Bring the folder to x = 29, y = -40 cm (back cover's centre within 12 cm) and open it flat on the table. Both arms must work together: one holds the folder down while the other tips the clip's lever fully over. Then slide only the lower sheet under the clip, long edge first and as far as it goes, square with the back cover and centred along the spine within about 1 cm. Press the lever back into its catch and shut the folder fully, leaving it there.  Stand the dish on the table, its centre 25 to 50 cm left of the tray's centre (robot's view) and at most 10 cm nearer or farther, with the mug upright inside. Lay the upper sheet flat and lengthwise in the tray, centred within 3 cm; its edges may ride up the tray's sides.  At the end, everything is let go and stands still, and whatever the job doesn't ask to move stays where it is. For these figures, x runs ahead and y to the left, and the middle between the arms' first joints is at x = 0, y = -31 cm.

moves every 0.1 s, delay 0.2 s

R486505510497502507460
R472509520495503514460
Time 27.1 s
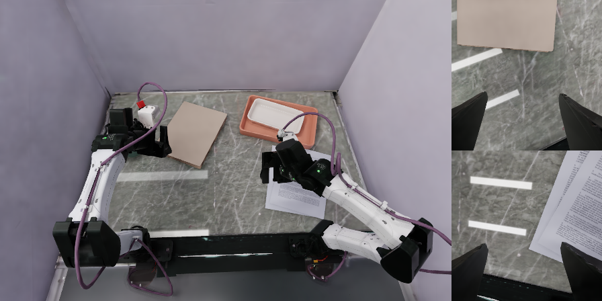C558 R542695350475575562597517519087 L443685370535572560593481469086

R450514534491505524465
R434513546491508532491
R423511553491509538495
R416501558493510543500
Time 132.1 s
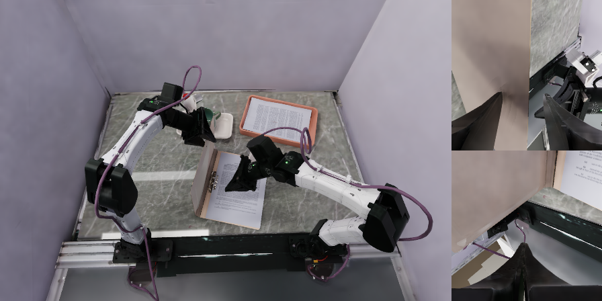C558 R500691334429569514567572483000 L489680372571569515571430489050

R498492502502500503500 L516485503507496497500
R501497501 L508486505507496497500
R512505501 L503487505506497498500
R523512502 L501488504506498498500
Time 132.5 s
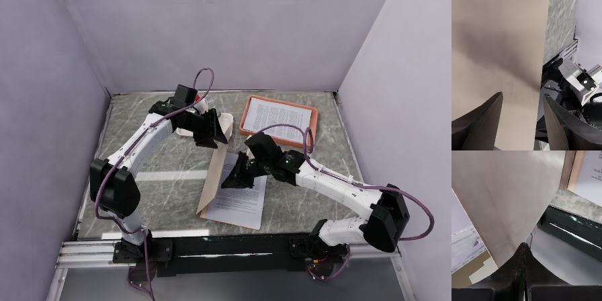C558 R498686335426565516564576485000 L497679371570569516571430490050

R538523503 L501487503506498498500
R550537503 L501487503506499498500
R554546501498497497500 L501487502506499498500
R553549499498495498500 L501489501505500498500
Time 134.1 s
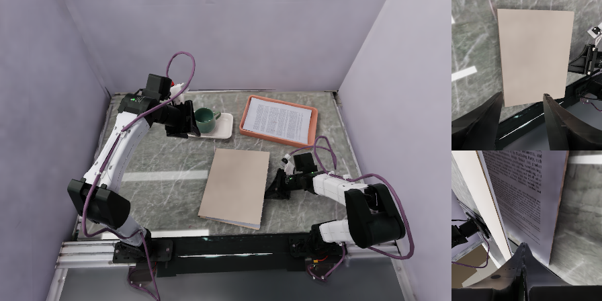C558 R537726341428567518565574483000 L472668373545579541589458482050

R526496481498496504500 L485514498497500511500
R529475477497495503500 L491513498496500507500
R526462473495494503500 L494512497495501505500
R519456475495494504500 L496511497495501504500
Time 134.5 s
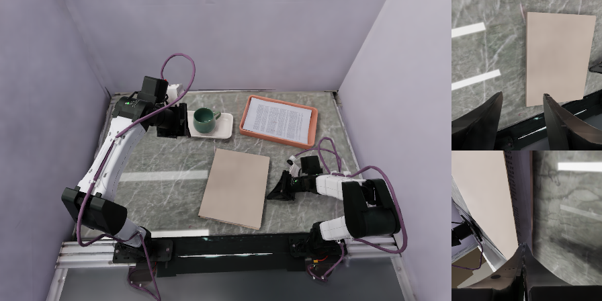C558 R542730342428566521564575486000 L465669372533582547594472482050

R508473471491493505500 L497510497495501503500
R500490468488494505500 L498509499496501502500
R496499471488495506500 L500507500497500501500
R495499478490497506500 L500504501
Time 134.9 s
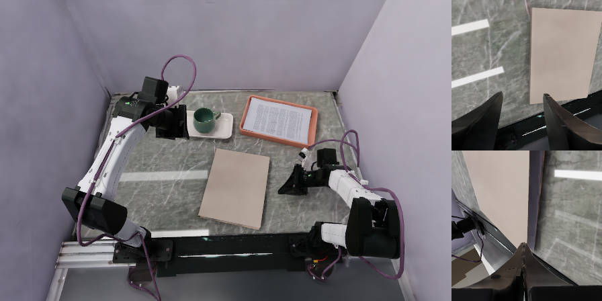C558 R551718343429566525566575491000 L464670372531584546595475482050

R495498482492498506500
R496498484493498505500
R496499486494499505500
R498500490495499503500
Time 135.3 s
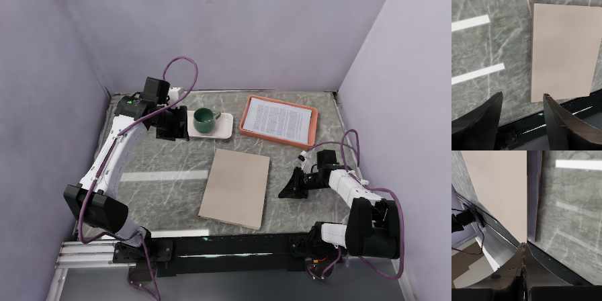C558 R550718339427566519565575489000 L464672371530585543595476482050

R498501493496500502500
R499502495497500501500
R500502497
R500502498
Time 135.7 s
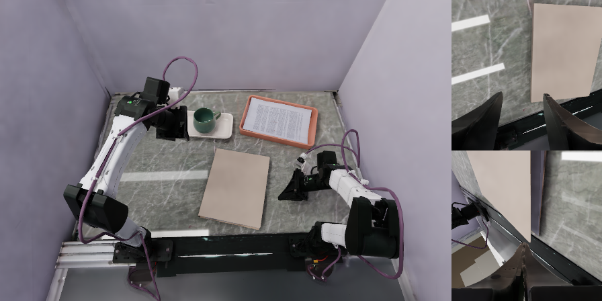C558 R550717336425564516563577487000 L464672371530585543595476482050

R500503499
R500503499
R500502500
hold
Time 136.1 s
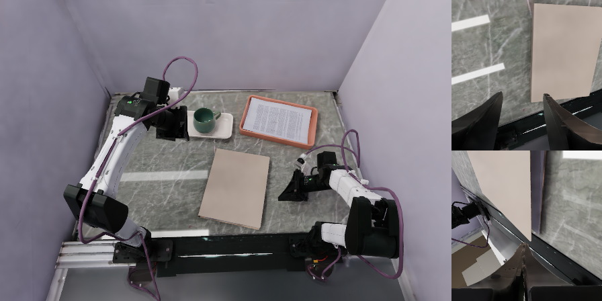C558 R550717336425564515562577486000 L464672371530585543595476482050

hold
hold
R506495503503503493540 L501500501500500500537
R512489504506506487540 L500499501501500500537
R520480507510511477540 L500499501501500500527
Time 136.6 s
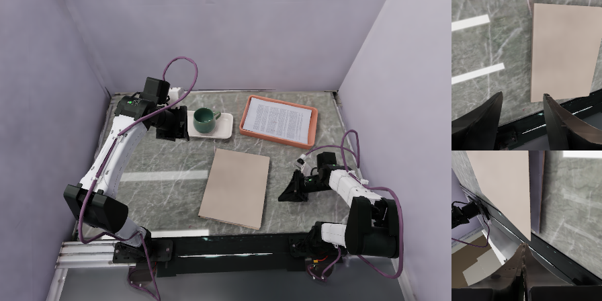C558 R550717336425564515562577485003 L464672371530585543595475483054

R527474508512514470540
R531470510513517466540
R533469510512519464531
R532476508509519467509
